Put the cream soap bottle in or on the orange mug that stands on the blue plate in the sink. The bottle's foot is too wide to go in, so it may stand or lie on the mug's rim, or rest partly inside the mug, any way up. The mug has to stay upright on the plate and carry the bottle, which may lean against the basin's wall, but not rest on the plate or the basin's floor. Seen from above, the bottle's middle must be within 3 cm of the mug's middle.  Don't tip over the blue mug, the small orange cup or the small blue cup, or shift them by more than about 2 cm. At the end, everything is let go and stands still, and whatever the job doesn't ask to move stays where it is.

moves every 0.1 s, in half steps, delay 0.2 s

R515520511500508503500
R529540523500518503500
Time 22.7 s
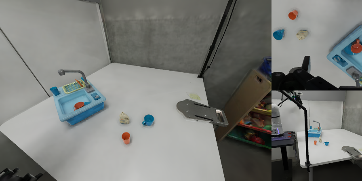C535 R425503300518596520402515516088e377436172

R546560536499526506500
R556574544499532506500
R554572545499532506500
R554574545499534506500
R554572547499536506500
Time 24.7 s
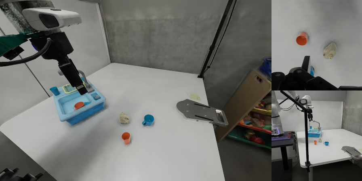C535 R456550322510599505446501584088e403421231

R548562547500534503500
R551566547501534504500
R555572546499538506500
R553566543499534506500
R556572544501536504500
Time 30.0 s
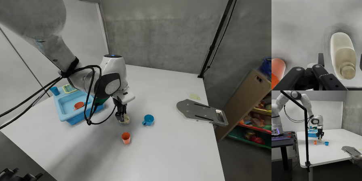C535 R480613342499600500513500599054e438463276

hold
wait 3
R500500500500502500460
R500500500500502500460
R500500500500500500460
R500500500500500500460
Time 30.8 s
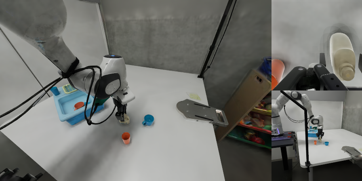C535 R480613342499600500514500599040e438463276

R500500500500500500469
R500500500500500500478
R499500498500500500478
R499500498500500500478
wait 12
R499474498
R497446500
R484410502
R471378501498498501490
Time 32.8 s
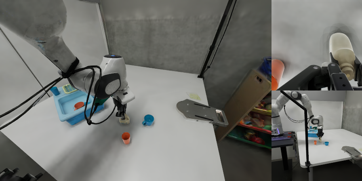C535 R480612343499600501514499599022e436461275

R438364500497494502490
R410362498495490504490
R394384497495488504490
R390410495495488504490
R395430492495488504490
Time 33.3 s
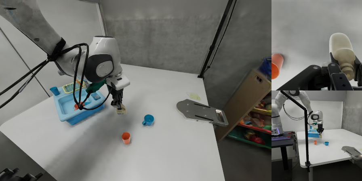C535 R472593348500600503510497599022e430451271

R398446492495490504490
R402454494495488504490
R403458496495488504490
R403462498497488502490
R401464500496488501490
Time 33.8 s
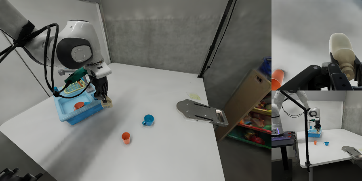C535 R454585351499600503503497600022e420443269

R402468501496488501490
R404472503497488500490
R406474503497488500490
R409478504497488500490
R410482505499488498490
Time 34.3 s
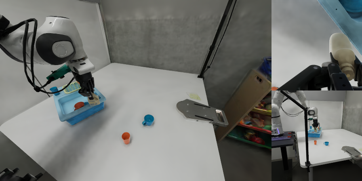C535 R435583354498600503496497600022e414440268

R411486507498488497490
R419488507498488497490
R442488505499490496490
R455496503500494497490
R467502502
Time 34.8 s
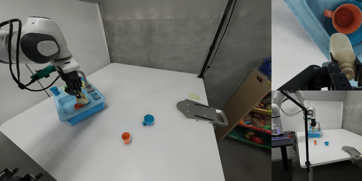C535 R417583357498600503490497599022e408440270

R471508504
R473510507
R476510508
R481510508
R484508509
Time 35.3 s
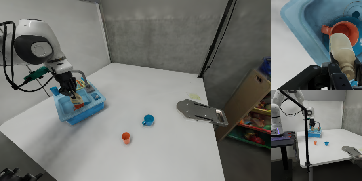C535 R411585357498600502490497599022e406440271

R487506509
R485506511
R487504512
R491502511
R498500511
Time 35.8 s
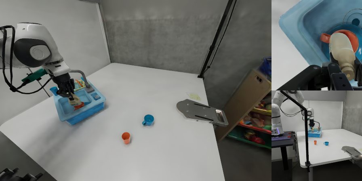C535 R407587357498600502490497599022e404441272

R503498510
R504496512
R504496512
R504496512
R503498510
R502498506
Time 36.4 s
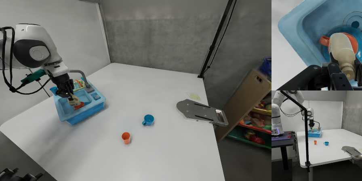C535 R407587358499600503489497599022e404441272

hold
hold
hold
hold
hold
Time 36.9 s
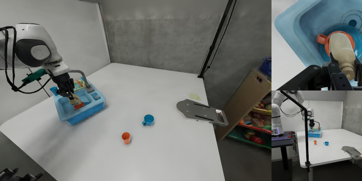C535 R407587359499600503488497599022e404442273

hold
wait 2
R501506502497498500490
R504512505
R505516506
R506520508
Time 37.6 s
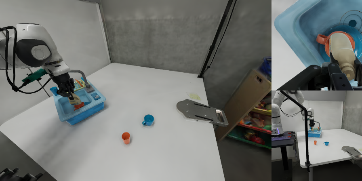C535 R407587359499600503488497599022e405442273

R506516505
R505516504
R505516504
R504512502
R505508504
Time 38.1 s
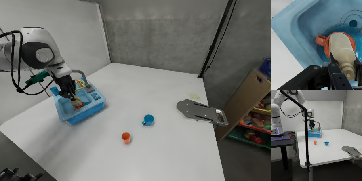C535 R408590360498600502488498599022e405444275

R505504504
R505502504
R504500502
R506500501
R506500501
R506500501
R504500502
hold
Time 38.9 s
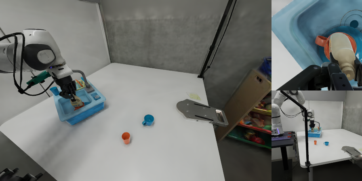C535 R408591360498600502488498599022e405445276

hold
hold
hold
R498502501500498500530
R498502501500498500530
R498502501501498502530
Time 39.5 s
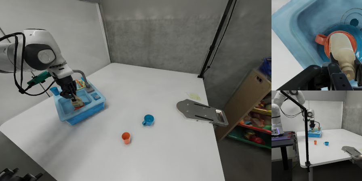C535 R408591360499600502488498599022e405445276

R500500500501500502521
R500500500501500502512
hold
hold
hold
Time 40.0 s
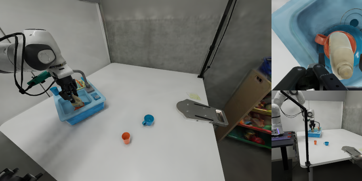C535 R408591360499600502487498599052e405445276

hold
hold
hold
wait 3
R496500498
R496500498
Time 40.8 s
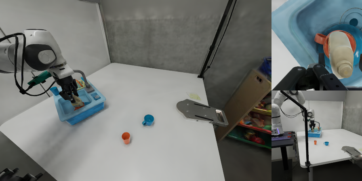C535 R408591360498600502487498599052e406445276

R496500498
R496500498
hold
R499482498
R500464500
R502438499
R500416497
R500398490
R500390483
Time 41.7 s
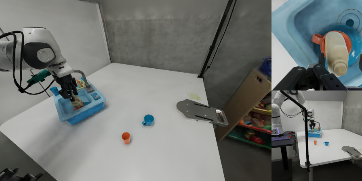C535 R408587362498600505487495599052e405443273

R502416479493500497500
R502446476493500497500
R502472476494500499500
R501488477494500499500
R500492480494500499500
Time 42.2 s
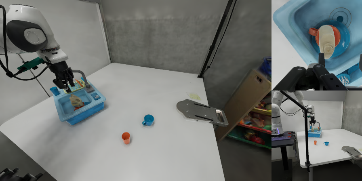C535 R408574363498600505487495599052e404437267

R501490484
R501488487
R501488492
R501492494
R500496497
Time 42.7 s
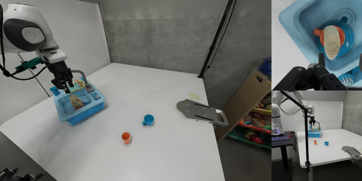C535 R408574360498600503487497599052e404436266

hold
hold
hold
hold
hold
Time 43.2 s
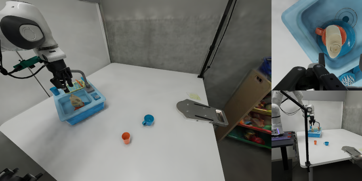C535 R408573360499600502487497599052e404436265

hold
hold
hold
hold
hold
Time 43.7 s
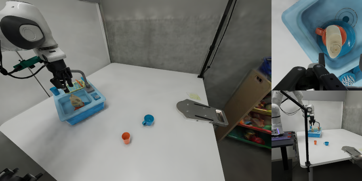C535 R408573360499600502487497599052e404436265

hold
hold
hold
hold
hold
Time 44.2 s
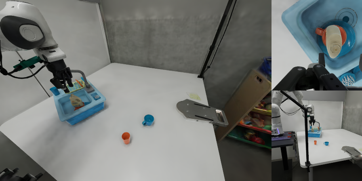C535 R408573360499600502487497599052e404436265

done
